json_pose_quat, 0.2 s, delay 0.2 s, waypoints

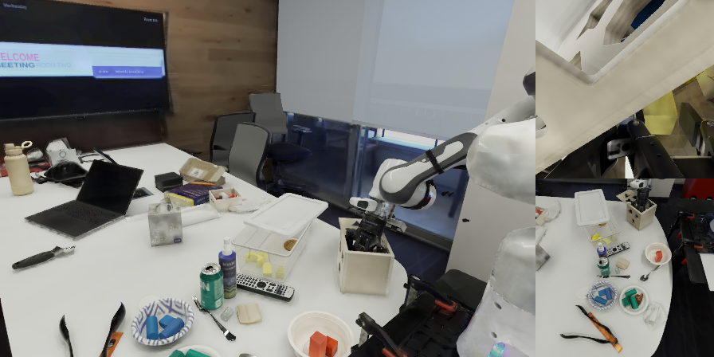R 421 -201 70, 3 41 -91, -100 5 -1, 39. Camera -38 571 649, 71 -62 -33, -65 -76 2
{"arm": {"position": [0.421, -0.201, 0.070], "rotation": [0.153, -0.673, 0.709, 0.141], "gripper": 0.039}}

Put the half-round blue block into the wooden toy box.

{"arm": {"position": [0.420, -0.203, 0.074], "rotation": [0.152, -0.677, 0.706, 0.140]}}
